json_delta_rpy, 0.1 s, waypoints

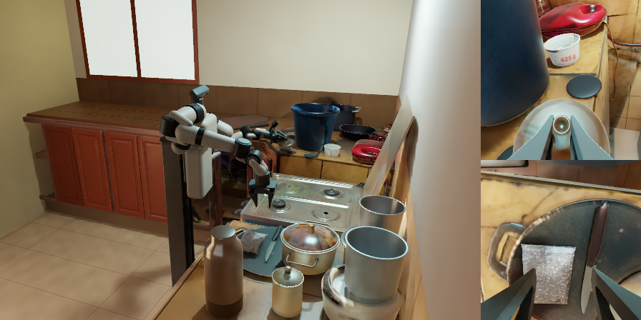R 438 -400 164, 4 2 -100, 100 -2 4, 48. L 404 526 158, 95 22 -22, 16 -95 -26, 14. Base. Camera 657 -1642 807, -23 91 -34, 97 24 0

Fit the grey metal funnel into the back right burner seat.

{"right": {"position": {"x": 7.4, "y": 15.5, "z": 5.6}, "rotation": {"roll": 0.8, "pitch": -0.3, "yaw": 0.8}}, "left": {"position": {"x": 0.3, "y": -10.1, "z": -4.3}, "rotation": {"roll": 1.2, "pitch": -0.5, "yaw": -1.5}, "grip": 0.00}}
